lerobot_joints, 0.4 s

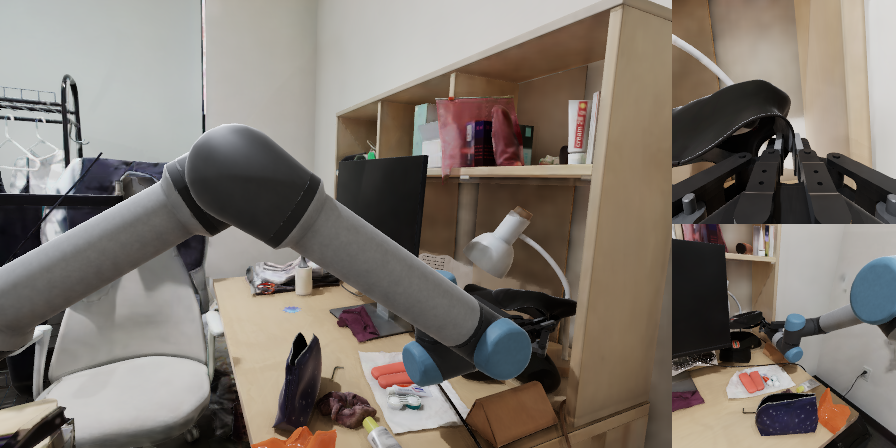R joints -199 -31 64 -41 86 -174, 947 -164 155, 96 -25 14, -24 -97 -10, 8. Camera 223 -489 431, 55 82 -12, 83 -55 3
{"j1.pos": -198.9, "j2.pos": -30.8, "j3.pos": 64.3, "j4.pos": -41.2, "j5.pos": 86.0, "j6.pos": -173.9, "grip.pos": 9}

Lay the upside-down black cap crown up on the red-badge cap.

{"j1.pos": -197.4, "j2.pos": -26.3, "j3.pos": 58.3, "j4.pos": -33.1, "j5.pos": 90.0, "j6.pos": -177.5, "grip.pos": 0}
